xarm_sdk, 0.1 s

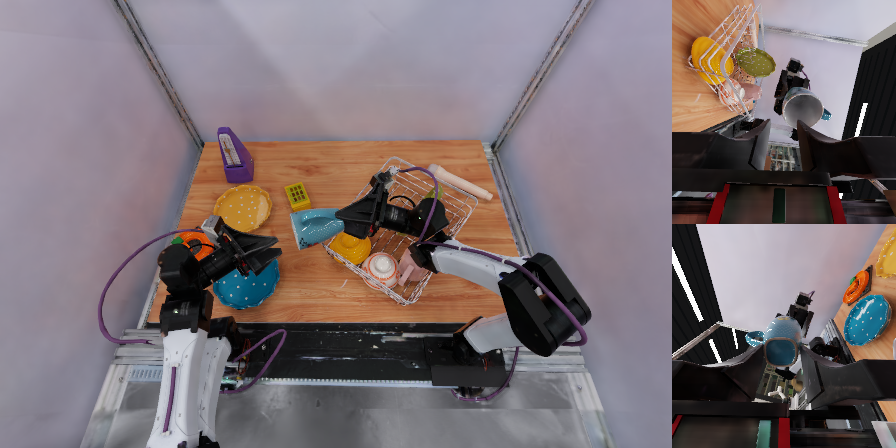R 232 19 293, 18 97 19, 17 16 -97, 59. L 179 169 262, 65 -75 -7, 12 2 99, 42. Camera -113 11 855, 51 3 -86, 2 -100 -2
right.set_servo_cartesian([232.3, 18.9, 293.4, -79.1, -7.7, -12.2])
right.set_gripper_position(551)
left.set_servo_cartesian([179.0, 168.8, 262.2, 93.8, 6.2, 41.4])
left.set_gripper_position(391)

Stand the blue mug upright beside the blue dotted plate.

right.set_servo_cartesian([232.5, 19.3, 292.7, -79.3, -8.1, -12.2])
right.set_gripper_position(171)
left.set_servo_cartesian([179.7, 169.4, 262.6, 93.4, 4.4, 41.4])
left.set_gripper_position(393)
